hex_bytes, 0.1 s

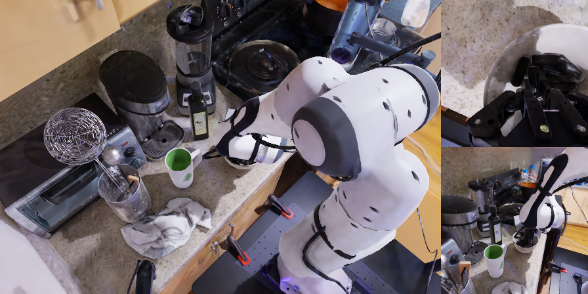R 80 984 534, -18 98 7, 29 -2 96, 22. Camera 1013, 1 86 50, 100 -1 0

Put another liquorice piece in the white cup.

7FD8037FC800800800BFF
